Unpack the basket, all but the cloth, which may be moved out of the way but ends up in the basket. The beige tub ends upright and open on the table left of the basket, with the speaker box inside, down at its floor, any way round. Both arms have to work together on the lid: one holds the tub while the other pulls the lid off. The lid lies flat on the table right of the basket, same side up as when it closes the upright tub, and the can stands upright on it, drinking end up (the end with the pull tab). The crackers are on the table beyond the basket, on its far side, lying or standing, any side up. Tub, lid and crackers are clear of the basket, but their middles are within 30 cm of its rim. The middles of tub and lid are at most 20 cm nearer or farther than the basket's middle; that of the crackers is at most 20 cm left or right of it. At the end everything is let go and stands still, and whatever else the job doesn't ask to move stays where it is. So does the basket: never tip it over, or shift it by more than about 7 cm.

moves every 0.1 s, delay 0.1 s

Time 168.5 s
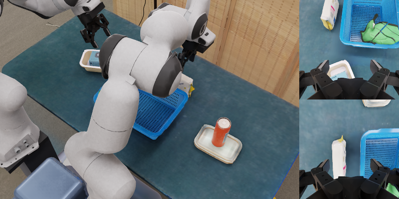C553 R536752482493599491442489419085e490651386 L447747514542587475450500414085e370636437

R490490486499501503500
R489499494499500503500
R490501497500501504500
R493499498500501503500
R495497499
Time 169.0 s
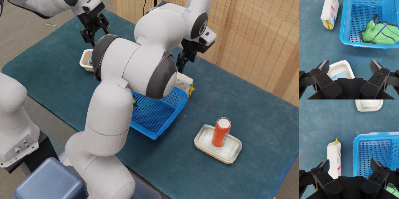C553 R535749477493599490442488420085e487647382 L447747514542587475450500414085e370636437

R498496499
R499496499
R500497499
R500498499
hold
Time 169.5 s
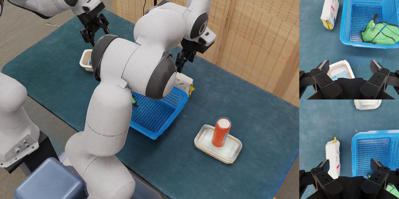C553 R534748477491599491441487420085e487647382 L447747514542587475450500414085e370636437

hold
hold
hold
hold
hold
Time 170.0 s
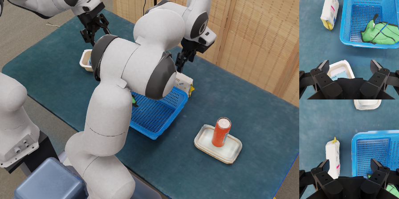C553 R534748477491599490441487420085e487646381 L447747514542587475450500414085e370636437

hold
hold
hold
hold
hold
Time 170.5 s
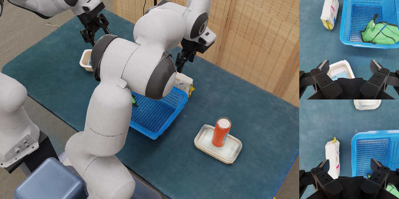C553 R534748476491599490441487420085e487646381 L447747514542587475450500414085e370636437

hold
hold
hold
hold
hold
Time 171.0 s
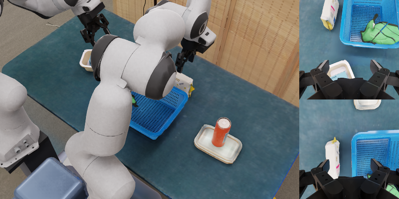C553 R534748476491599490441487420085e487646381 L447747514542587475450500414085e370636437

done
